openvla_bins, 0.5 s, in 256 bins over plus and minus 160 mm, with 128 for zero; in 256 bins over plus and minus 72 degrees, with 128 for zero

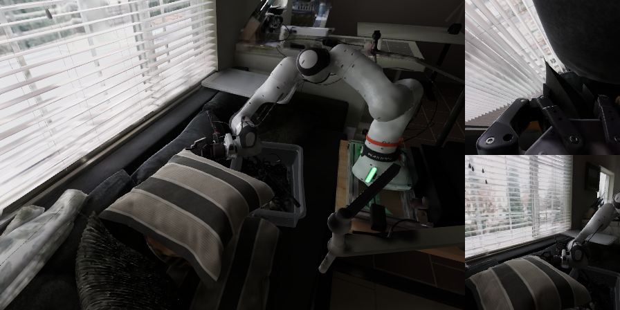R -198 0 1227, -95 13 -28, 8 98 18, 48. Camera 1080, 0 -81 -59

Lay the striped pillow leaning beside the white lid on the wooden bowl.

128 142 138 129 127 129 45
